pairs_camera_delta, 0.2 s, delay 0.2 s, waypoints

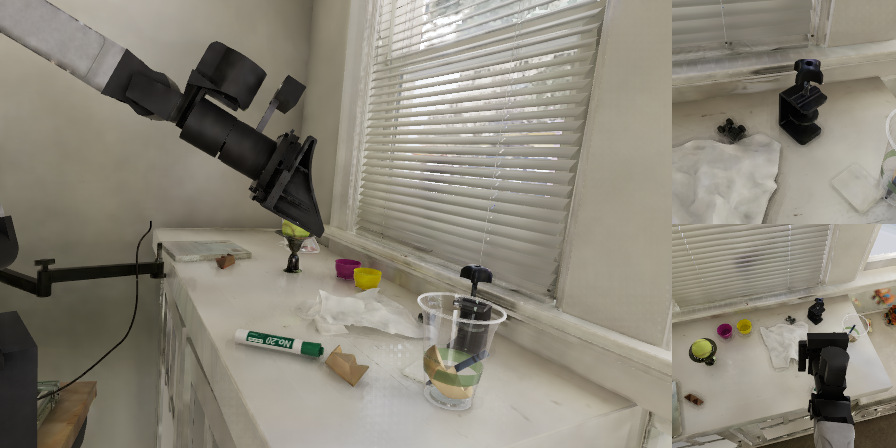R -37 2 568, 83 48 29, 26 13 -96, 74. Camera 248, 10 -99 -14

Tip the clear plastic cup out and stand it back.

position x=+55 y=+62 z=-42 rotation rx=+1.1 ry=+10.0 rz=-2.3
